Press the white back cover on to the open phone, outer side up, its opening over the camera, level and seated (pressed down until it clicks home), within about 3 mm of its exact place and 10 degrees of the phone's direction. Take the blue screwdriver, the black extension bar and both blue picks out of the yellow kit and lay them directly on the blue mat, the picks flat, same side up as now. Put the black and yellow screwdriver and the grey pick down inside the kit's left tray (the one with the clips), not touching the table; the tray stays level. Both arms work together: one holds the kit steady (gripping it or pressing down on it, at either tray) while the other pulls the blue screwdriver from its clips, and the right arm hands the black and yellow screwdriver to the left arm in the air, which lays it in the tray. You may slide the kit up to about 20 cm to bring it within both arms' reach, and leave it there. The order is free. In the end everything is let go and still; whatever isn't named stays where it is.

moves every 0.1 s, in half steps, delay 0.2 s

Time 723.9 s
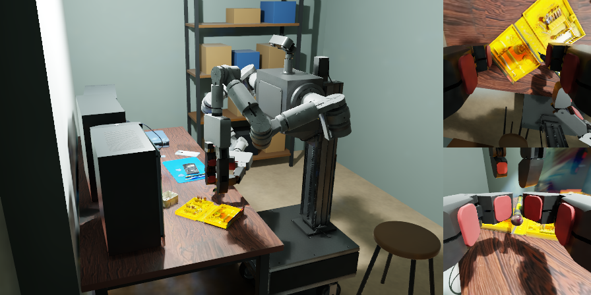C520 R500689649474508404404502527002e482637780 L496679622498599485461513591106e538610602

L499498536501462509500e493496525
L499496536501462509500e494496523
L500496534502462507500e493496525
L500496534502466507500e494496523
L501498530502468507500e495496519
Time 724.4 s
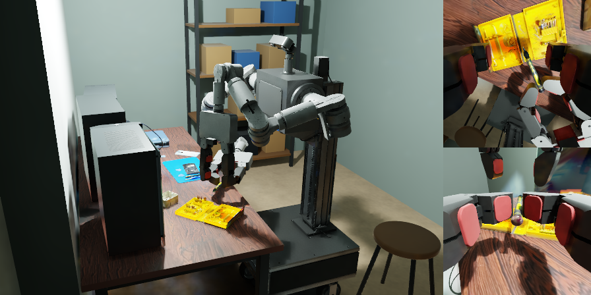C520 R500689649474508404404502527002e482637780 L496678631496599485430508571106e536609608

L500498528502470507500e496498518
L501498526500474506500e496498518
L502498522500476504500e496496516
L502498518500480504500e498498512
L501498513500486504500e498500510
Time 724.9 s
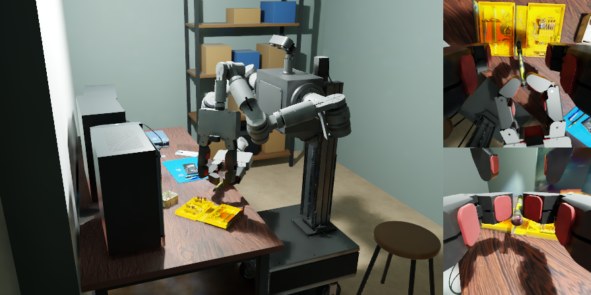C520 R500689649474508404404502527002e482637780 L496677639495599484412503548106e534609613

L500498511501490503500e500500506
L500500506502494501500e499498504
Le499500502
hold
hold
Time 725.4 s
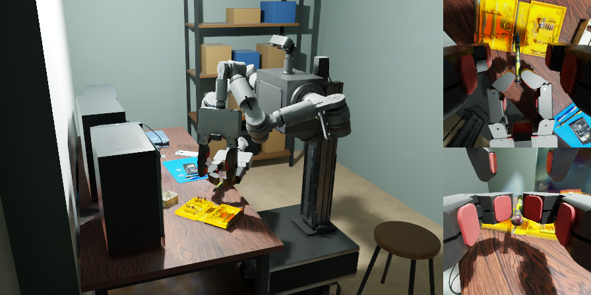C520 R500689649474508404404502527002e482637780 L496677641494599484408501539106e534609615

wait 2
L500512500
L500524500
L502528501
L502516501
L501516498e502502490
L501524498e502508488
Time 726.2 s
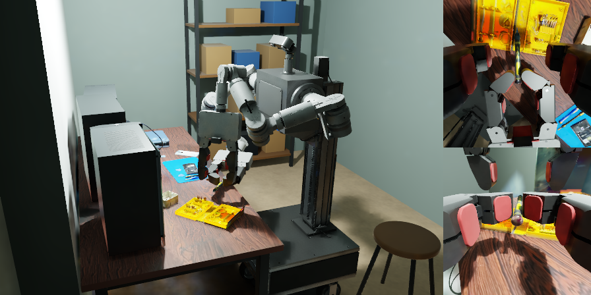C520 R500689649474508404404502527002e482637780 L496681642494599485408501539106e534612615

L502528501
L500518500
L500516500
L500518500
L500520500
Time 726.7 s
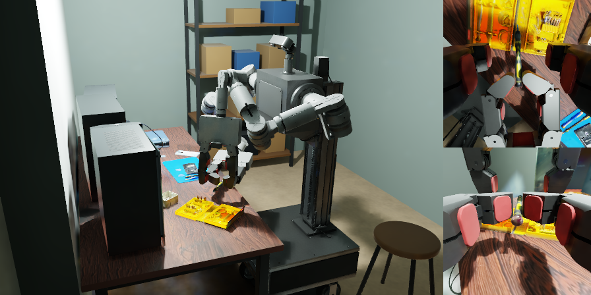C520 R500689649474508404404502527002e482637780 L497686642494599485408501539106e535614613

L501518498
L503512499
L500512500
L500514500
L500512500
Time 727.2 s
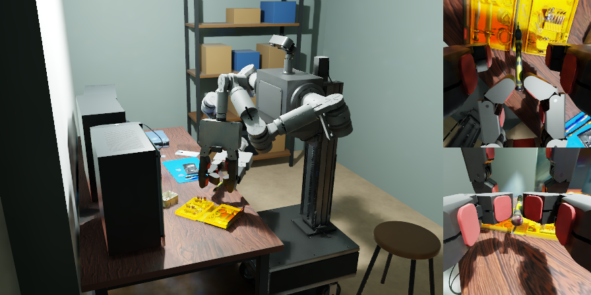C520 R500689649474508404404502527002e482637780 L497690642494599485408501539106e535617612

L500512500
L500510500
L500510500e502514507
L500510500e502516507
L501508498
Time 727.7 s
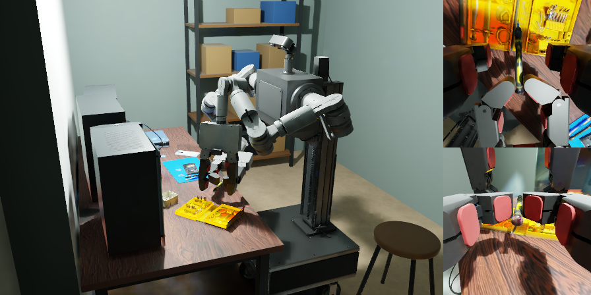C520 R500689649474508404404502527002e482637780 L497694641494599485408501538106e536620611

L500504500
L500502500500500500460
L500500500500500500460
L500500500500500500460
L500500500500500500460
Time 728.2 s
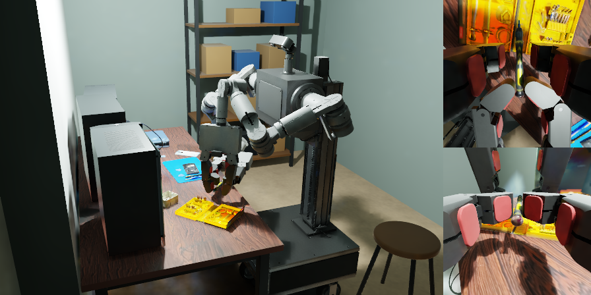C520 R500689649474508404404502527002e482637780 L497695641494599484407501538056e536622612

L500500500500500500476
L500500500500500500483
hold
hold
hold
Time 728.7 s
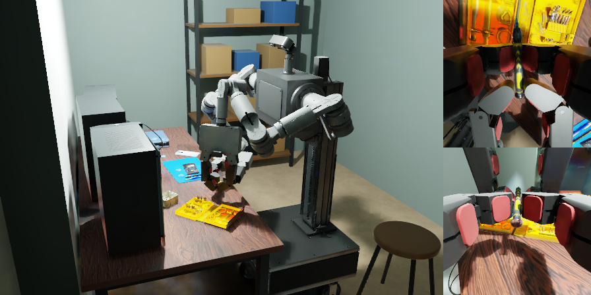C520 R499688649473507404404502527002e482637780 L497695641494599484407501537002e536622612

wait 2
L500502500
L500506500
L500506500
L500506500
L500506500
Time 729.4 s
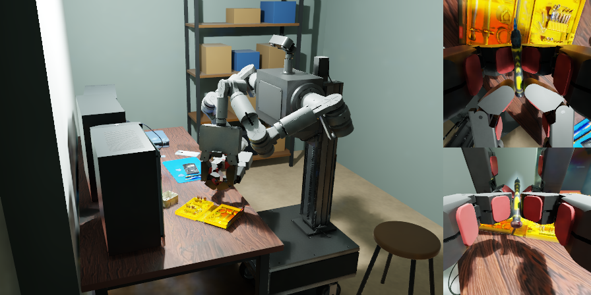C520 R499689649473507404404502527002e482637780 L497696641494599484407501538002e536622612

hold
L500504500
L498504499
L500504500
L500506500
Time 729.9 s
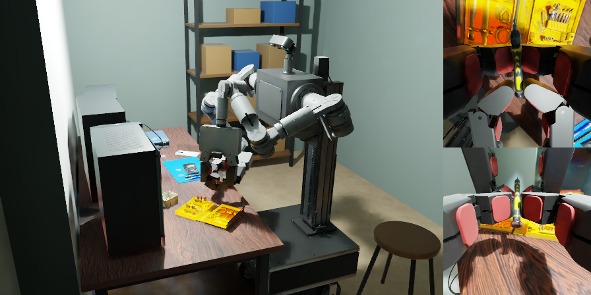C520 R499689650473508404404501527002e482637780 L497696641494599484407500538001e537623612

L500506500
L500506500
hold
hold
L500502500
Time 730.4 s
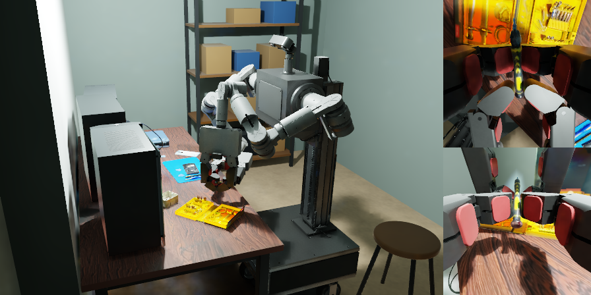C520 R499690650473509404404501527002e482637780 L497698641494599485407500538001e537623611

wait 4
L500500500500500500540
L499500497500500500540
L499496497500500500537
L500492500
L501482503500500500510
L501470503500500500506
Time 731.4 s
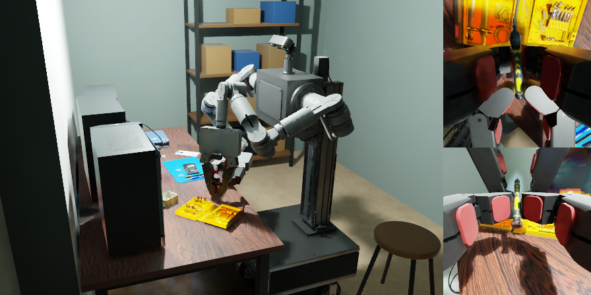C520 R499690650473509404404501527002e482637780 L497698641494599485407500538036e537623611

L501466503
L501466503498500499506
L501468503498500499509
L500472504
L501484503
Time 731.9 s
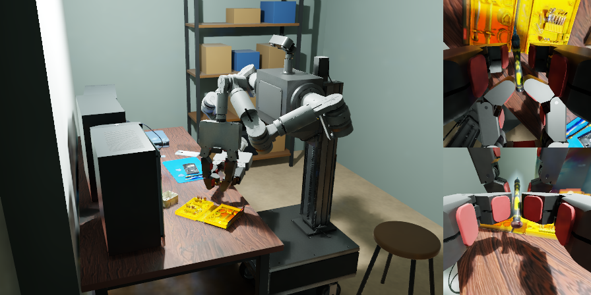C520 R499690650473509404404501527002e482637780 L497690641494599484408501538046e535619613

L502496501500500500511
hold
hold
L500500500500500500508
L500500500500500500506
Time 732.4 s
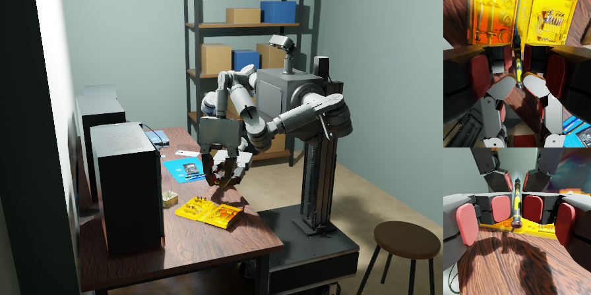C520 R499690650473509404404501527002e482637780 L497688642494599484408501538032e535616614

hold
hold
L498500499500500500512
hold
hold
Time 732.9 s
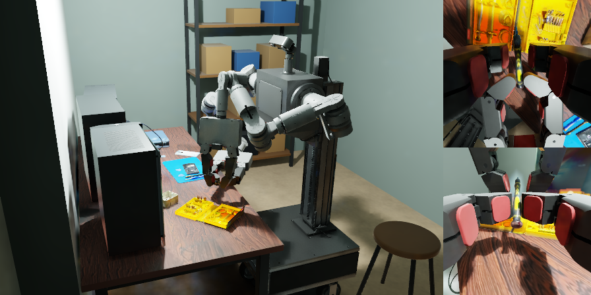C520 R499690650473509404404501527002e482637780 L497688642495599484408501538047e535616614

L500500500500500500509
L500500500500500500505
hold
hold
L500500500500500500512
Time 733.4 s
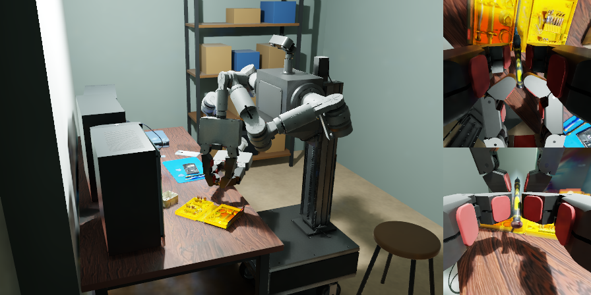C520 R499690650473509404404501527002e482637780 L497688642495599484408501538035e535616614

hold
hold
L500500500500500500512
hold
hold
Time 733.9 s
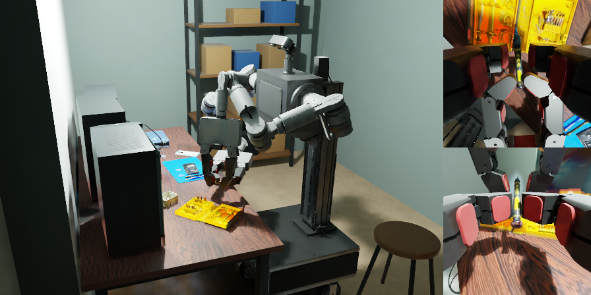C520 R499690650473509404404501527002e482637780 L497688642495599484408501538047e535616614

L500500500500500500509
L500500500500500500507
hold
hold
L500500500500500500511
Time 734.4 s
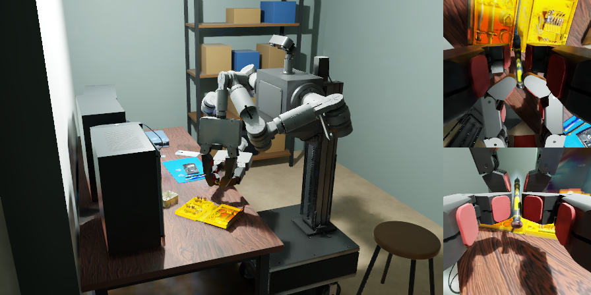C520 R499690650473509404404501527002e482637780 L497688642495599484408501538039e535616614

hold
hold
L500500500500500500510
L500500500500500500505
hold
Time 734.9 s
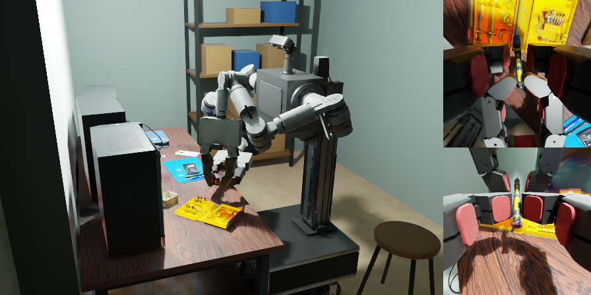C520 R499690650473509404404501527002e482637780 L497688642495599484408501538045e535616614

L500500500500500500505
L500500500500500500512
hold
hold
L500500500500500500508
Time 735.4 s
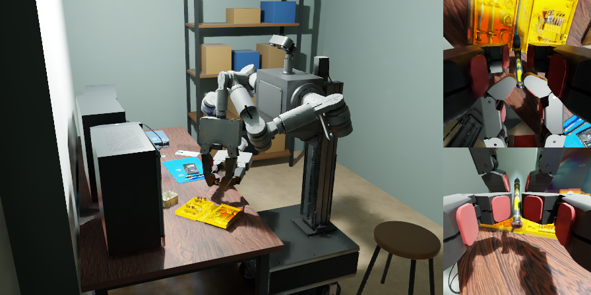C520 R499690650473509404404501527002e482637780 L497688642495599484408501538038e535616614

hold
hold
L500500500500500500505
L500500500500500500510
hold
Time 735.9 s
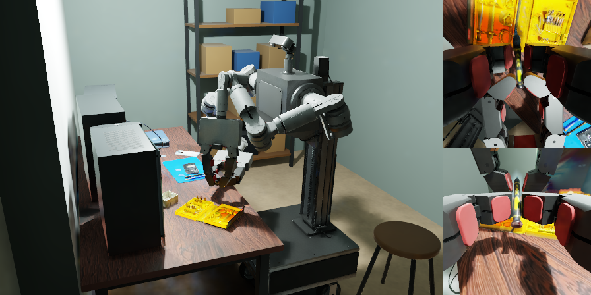C520 R499690650473509404404501527002e482637780 L497688642495599484408501538033e535616614

hold
L500500500500500500510
L500500500500500500505
hold
L500500500500500500505
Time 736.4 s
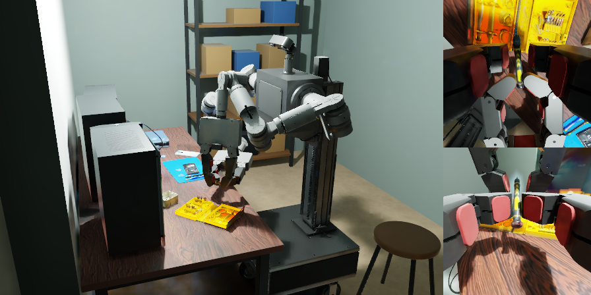C520 R499690650473509404404501527002e482637780 L497688642495599484408501538042e535616614

L502500501500500500509
hold
hold
L500500500500500500508
hold
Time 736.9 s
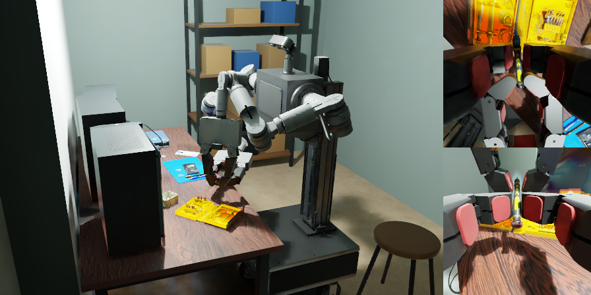C520 R499690650473509404404501527002e482637780 L497687642495599484408501538038e535616614

hold
L500500500500500500505
L500500500500500500515
hold
hold
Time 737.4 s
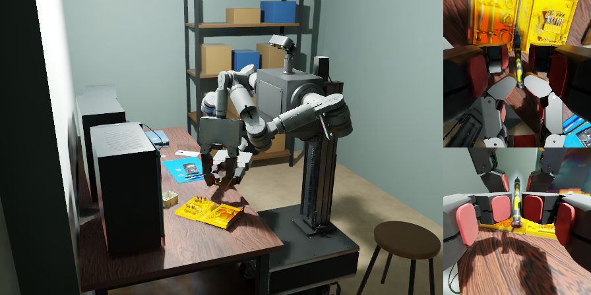C520 R499690650473509404404501527002e482637780 L497687642495599484407501538047e535616614

L500500500500500500509
hold
hold
L500500500500500500505
L500500500500500500508
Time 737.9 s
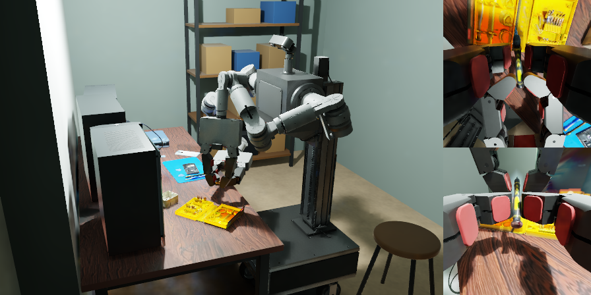C520 R499690650473509404404501527002e482637780 L497687642495599484407501538037e535616614

hold
hold
L500500500500500500511
hold
hold
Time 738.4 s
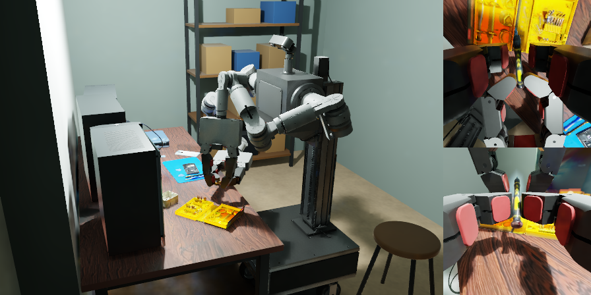C520 R499690650473509404404501527002e482637780 L497687642495598484407501538048e535616614

L500500500500500500510
L500500500500500500505
hold
L500500500500500500505
L500500500500500500511
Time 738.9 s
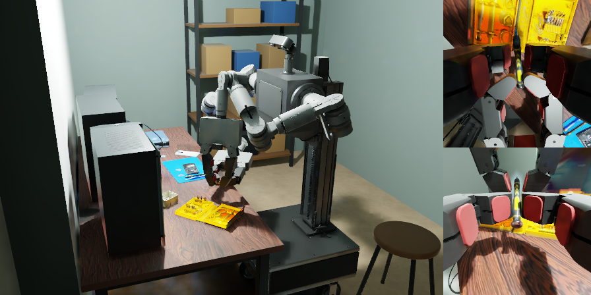C520 R499690650473509404404501527002e482637780 L497687642495598484407501538034e535616614

hold
hold
L500500500500500500511
hold
hold
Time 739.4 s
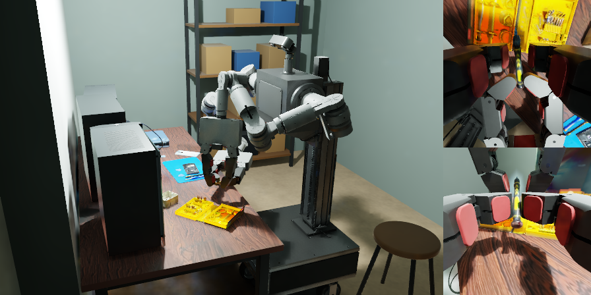C520 R499690650473509404404501527002e482637780 L497687642495598484407501538047e535616614

L500500500500500500509
L500500500500500500506
hold
L500500500500500500505
L500500500502500501510
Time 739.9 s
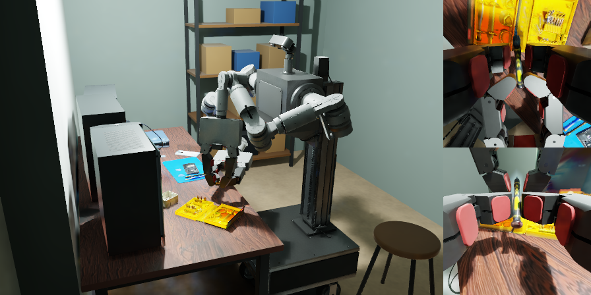C520 R499690650473509404404501527002e482637780 L497687642495598484407501538036e535616614

hold
hold
L500502500500500500508
L500500500500500500505
hold
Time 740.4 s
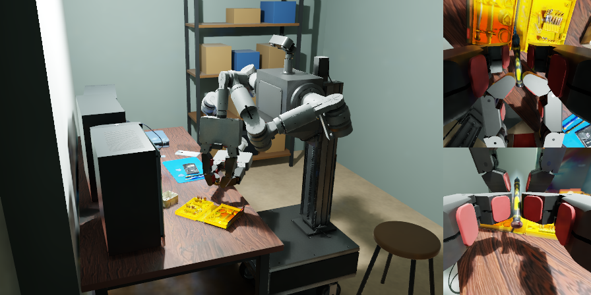C520 R499690650473509404404501527002e482637780 L497687642494599484408500538046e535616614

L500500500500500500505
L500500500500500500509
hold
hold
L500500500500500500510
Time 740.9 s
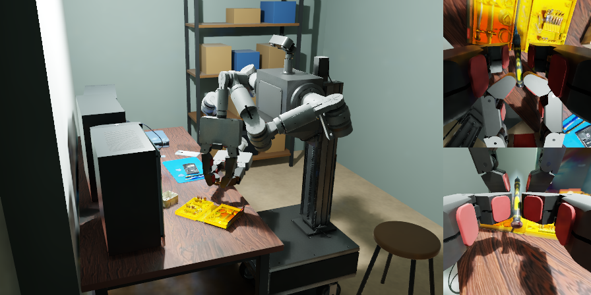C520 R499690650473509404404501527002e482637780 L497687642494599484408501538038e535617614

hold
hold
L500500500500500500505
L500500500500500500511
hold
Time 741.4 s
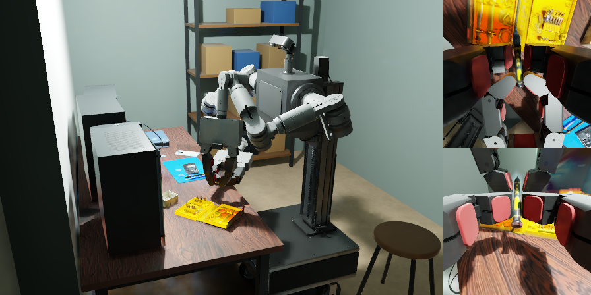C520 R499690650473509404404501527002e482637780 L497687642494599484408501538040e535617614

hold
L500500500500500500511
hold
hold
L500500500500500500508
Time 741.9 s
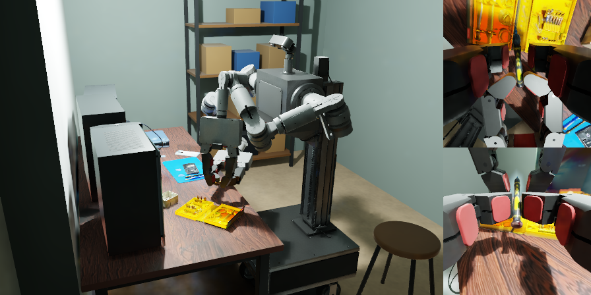C520 R499690650473509404404501527002e482637780 L497687642494599484408501538039e535617614

L500500500500500500507
L500498500500500500479
L500496500500500500486
hold
hold
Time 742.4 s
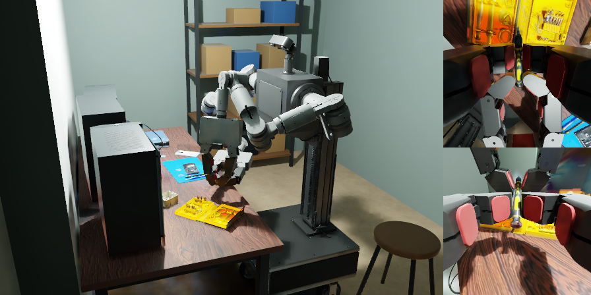C520 R499690650473508404404501527002e482637780 L497687642494599484407500538022e535617614

L500498500500500500481
L500498500500500500482
L500500500500500500496
hold
L500504500e500492494
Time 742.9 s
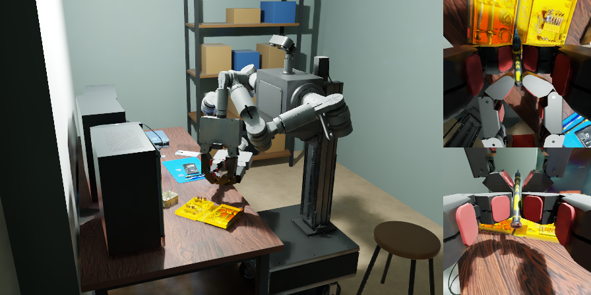C520 R499689649473507404404502527002e482637780 L497687642494599484407501538003e535616614

L500506500e500494494
hold
L500502500
L500504500
L500502500
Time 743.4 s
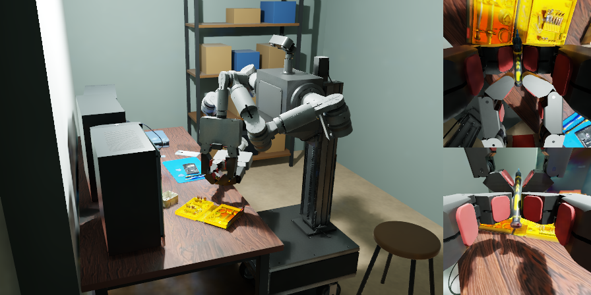C520 R499689649473508404404502527002e482637780 L497687642494599484407500538003e535616613

hold
L500500500
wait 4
R501500503500500500514
R504500508500500500514
R504500512500500500524e493518531
R504500512500500500517e492522538
R504500518500500500516
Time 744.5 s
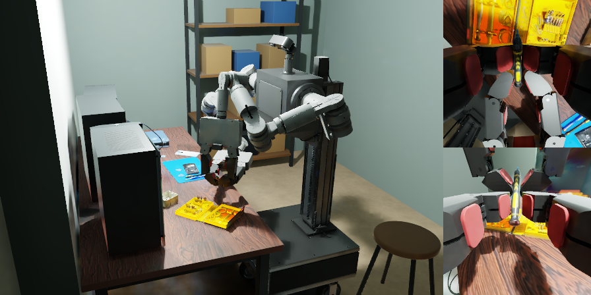C520 R499689650473508404404501527023e482638781 L497688642494599484407500538003e535616613

R504500523500500500516
R506496524500500500523
R505494521500500500527e494514532
R504496517e496518535
R505494521500500500535
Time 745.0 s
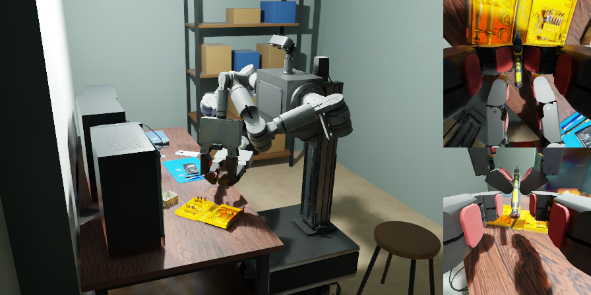C520 R500690656473509404404501527053e481641787 L497688642494599485407500538002e535616613

R508486524500500500517
R506478524500500500531
R504474523500500500533
R502474518500500500506e490496520
R502476511e493498519
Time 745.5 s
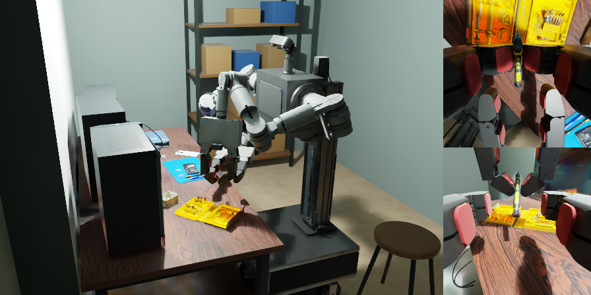C520 R502686661473509404404501527104e479642793 L497688642494599485407500538002e535616613

R502488505
R499496502
hold
hold
hold
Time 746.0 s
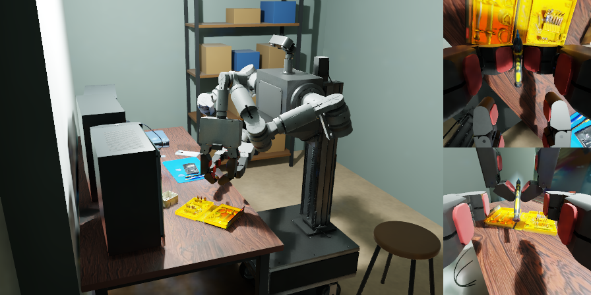C520 R503683664474509404404501526106e477641796 L497688642494599485407500538002e535616612

L500506494501502498498e503504493
L501518475506504496498e509514471
L501532451509508493498e518526445
L502540430512512490498e527532427
L505544419515514493498e538536416
L509542412515514495498e547536415
L511536414511514498498e547530426
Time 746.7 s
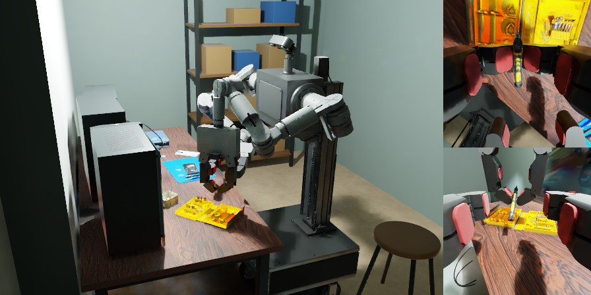C520 R503683664474509404404501526106e477641796 L497695630498600492411502545002e540621601

L508526428509510499498e541520443
L506516455504506500498e525510467
L503506482e509504486
hold
hold
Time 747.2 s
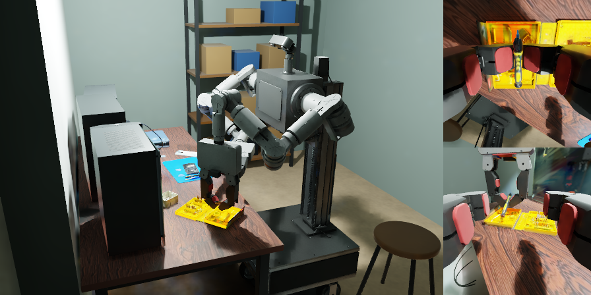C520 R503683664474509404404501526106e477641796 L499702613500600500415500553002e549627585

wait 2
L499502502
L500502504
L503504503
L501504503
L500504504
L500502504
L501502503
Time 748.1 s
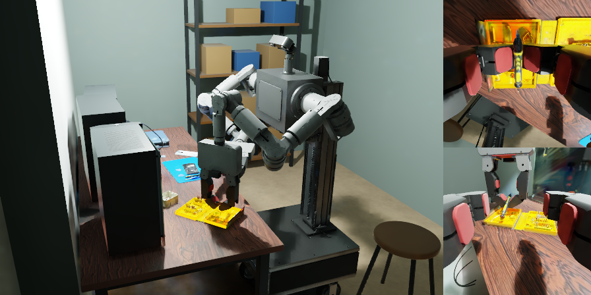C520 R503683664474509404404501526106e477641796 L499702613500600501416499554002e549628585

L501504503
L501504503
L500504500
L499504502
L501506503
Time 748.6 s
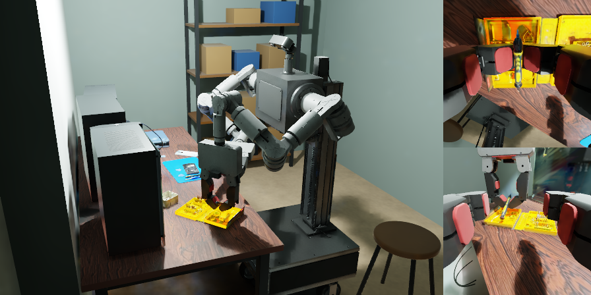C520 R503683664474509404404501526106e477641796 L500703614500600501416499554002e549628585

L502506501
L501504503
L499504502
L500504500
L500504500
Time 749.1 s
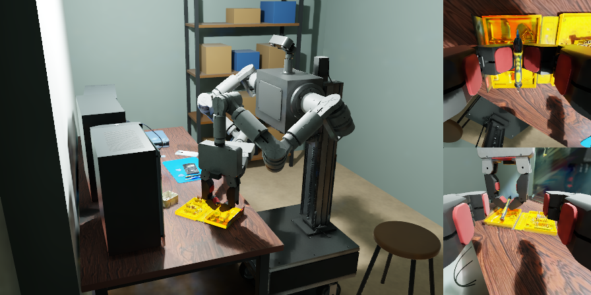C520 R503683664474509404404501526106e477641796 L500704615500600501416499554002e550629586

L500506500
L500506500
L500506500
L499504502
L499504502
